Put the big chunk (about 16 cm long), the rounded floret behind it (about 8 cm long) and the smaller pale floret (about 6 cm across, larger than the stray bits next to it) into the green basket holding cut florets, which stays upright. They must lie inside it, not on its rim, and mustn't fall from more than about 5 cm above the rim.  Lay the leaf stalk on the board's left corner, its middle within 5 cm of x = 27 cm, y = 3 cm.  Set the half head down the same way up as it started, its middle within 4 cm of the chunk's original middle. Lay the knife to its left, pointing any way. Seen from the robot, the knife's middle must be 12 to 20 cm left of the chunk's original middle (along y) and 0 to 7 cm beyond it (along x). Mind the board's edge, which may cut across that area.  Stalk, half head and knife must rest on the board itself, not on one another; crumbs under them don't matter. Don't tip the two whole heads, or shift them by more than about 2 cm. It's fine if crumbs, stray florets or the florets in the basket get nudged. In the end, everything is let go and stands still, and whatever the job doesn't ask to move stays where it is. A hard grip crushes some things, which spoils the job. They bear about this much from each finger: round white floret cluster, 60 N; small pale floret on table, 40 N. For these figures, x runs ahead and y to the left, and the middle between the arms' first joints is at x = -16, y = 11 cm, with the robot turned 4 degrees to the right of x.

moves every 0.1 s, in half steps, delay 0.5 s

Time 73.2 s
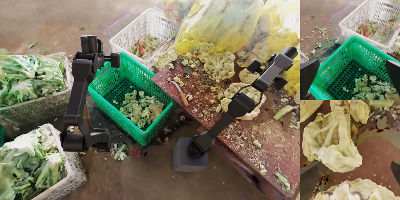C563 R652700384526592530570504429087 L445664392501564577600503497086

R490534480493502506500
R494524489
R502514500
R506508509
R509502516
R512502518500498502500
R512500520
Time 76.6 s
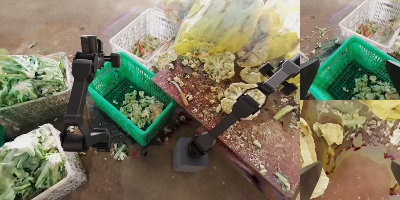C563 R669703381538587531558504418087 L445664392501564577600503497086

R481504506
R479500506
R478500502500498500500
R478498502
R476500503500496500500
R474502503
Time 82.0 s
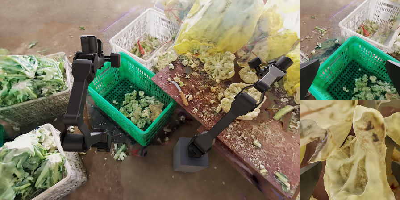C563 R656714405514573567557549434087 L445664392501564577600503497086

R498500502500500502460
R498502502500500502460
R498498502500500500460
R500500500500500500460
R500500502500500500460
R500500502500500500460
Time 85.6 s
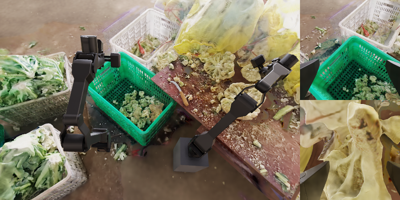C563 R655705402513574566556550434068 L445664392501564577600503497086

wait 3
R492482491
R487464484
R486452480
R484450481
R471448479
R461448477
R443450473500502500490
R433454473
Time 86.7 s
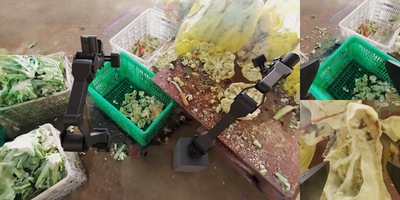C563 R653698399513574566556550434068 L445664392501564577600503497086

R424458469
R418462468500502500490
R418472468
R420480469500502500490
R431492471
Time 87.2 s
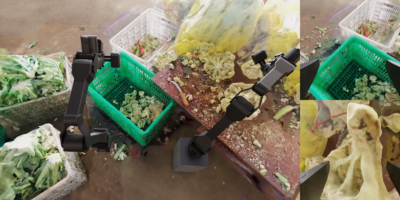C563 R642687394513574566556550433067 L445664392501564577600503497086

R438500476500502500490
R440510477
R442518477498502500490
R438526476
R436532474500504500490
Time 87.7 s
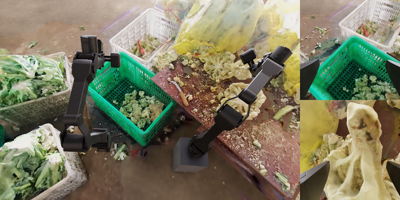C563 R622679386514574566555550433067 L445664392501564577600503497086

R434542475
R434548475
R434552475
R436554474
R442554477500502502490
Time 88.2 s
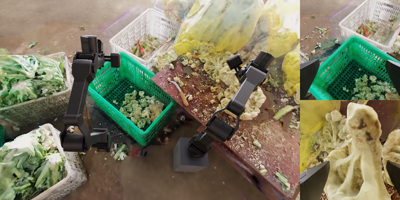C563 R606684380515574565554549432067 L445664392501564577600503497086

R449554480
R467550488
R484548493
R496546499
R498548500
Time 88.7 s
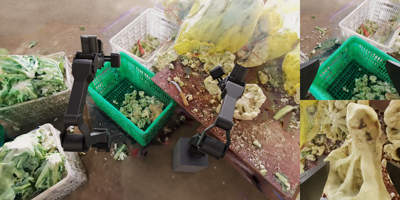C563 R590697374515574565554549432067 L445664392501564577600503497086

R500536502
R502524500
R502516500
R502516500
R500510500
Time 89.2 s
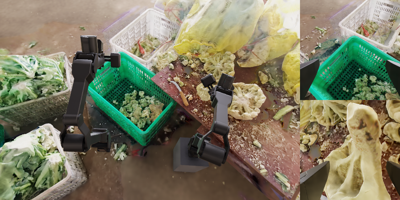C563 R585710372516574565554549432067 L445664392501564577600503497086

hold
hold
hold
hold
R502504502
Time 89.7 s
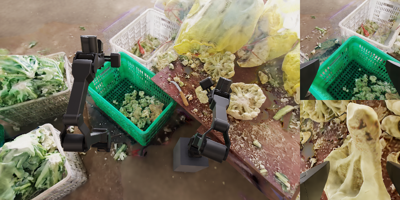C563 R585713371516574565554549431067 L445664392501564577600503497086

R500510500
R500508500
R500504498
R498504498
R500504498
R500504498
hold
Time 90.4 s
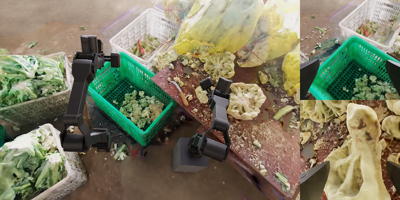C563 R585714372516573566554550432067 L445664392501564577600503497086

R500504498
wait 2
R500502500500502500514
hold
R500502498500500500507
R500500498500498500492
R500498500500500500504
hold
R500498500500500500511
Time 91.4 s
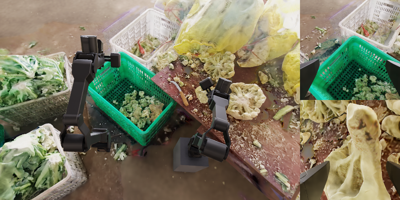C563 R585715372517574566553549431081 L445664392501564577600503497086

R502498498500500500507
hold
hold
hold
hold
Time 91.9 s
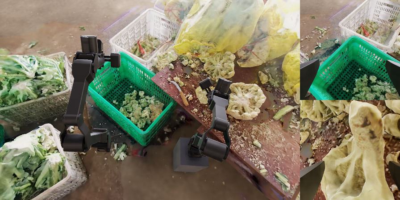C563 R585715371516574565553549431084 L445664392501564577600503497086

R502484489
R504468479
R507460474
R507462472
R505456473
R503450473
R509440472500500498500
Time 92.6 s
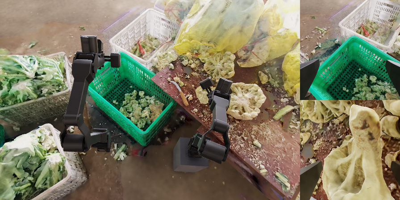C563 R586711369516574566553550431086 L445664392501564577600503497086

R516438468498500498500
R549458472493502495470
R581480475489502494470
R610492480484504491485
R624496479482504489506
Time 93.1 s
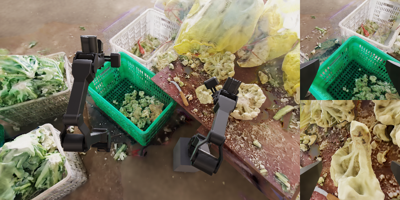C563 R587699363516574566553550431086 L445664392501564577600503497086

R630498478482504489500
R632500475480504490500
R630500476480504492500
R630498476482504489500
R630508476482504489500
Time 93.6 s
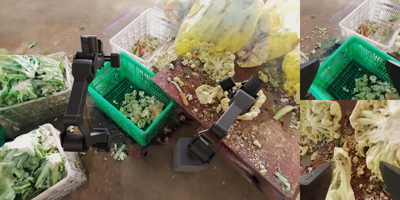C563 R608693357522579557554539425057 L445664392501564577600503497086

R628514476482504489500
R626526476482504491500
R626534476482504491500
R620548480482504491500
R616556478482504491500
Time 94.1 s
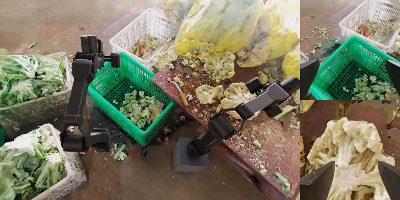C563 R644693351532585542554520418054 L445664392501564577600503497086

R593552483486502493500
R573542485491502494500
R538522494
R512508498
hold
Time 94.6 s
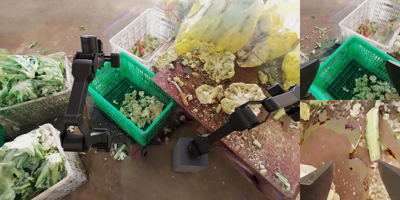C563 R672703346538588529553505415054 L445664392501564577600503497086

hold
R511526504498500502500
R522552508497502505500
R529566512497502505500
R529566514497502505500
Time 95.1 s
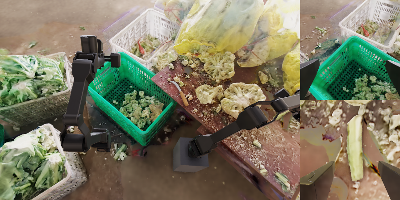C563 R681710344540588525552500415054 L445664392501564577600503497086

R528558515
R525552513
R518536509
R511524506
R507516505
R507512503
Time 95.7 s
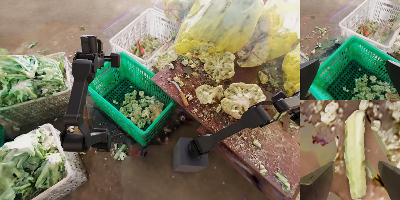C563 R687725348537590523552500414054 L445664392501564577600503497086

R507512503
R507512503
R505506503
R500506500
R498506500
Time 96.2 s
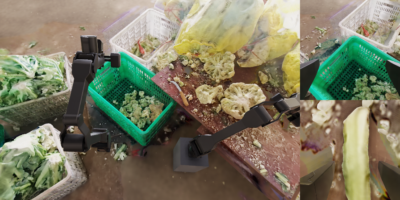C563 R689730349538590523552500414054 L445664392501564577600503497086

R498506500
R500506498
R500506498
hold
hold
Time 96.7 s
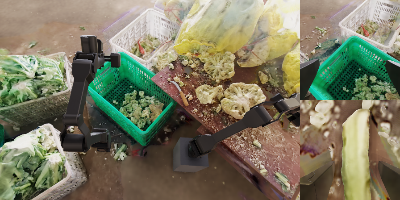C563 R690730349538589523552500414054 L445664392501564577600503497086

hold
R498502500500500500494
R500502500500500500494
R500502500500500500488
R500502498500500502488
R500500500500500500488
R500502500500500500488
R498502498500500500494
R498502500500500500488
R500500500500500500488
R500502500500500502494
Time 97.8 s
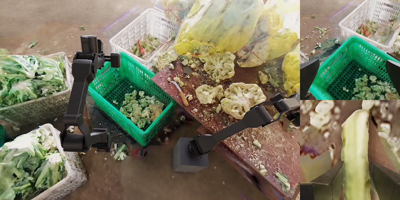C563 R690730349539589523552500414031 L445664392501564577600503497086

R489476494500500502488
R477452486500500500494
R470434484500498500494
R472420483502498498494
R462418492500496498504
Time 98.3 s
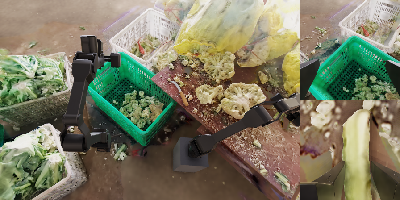C563 R690730349538589523552500414028 L445664392501564577600503497086

R453420497498494498500
R434414516498486500500
R420408527498482500500
R407414533496478501500
R399422537496476503500
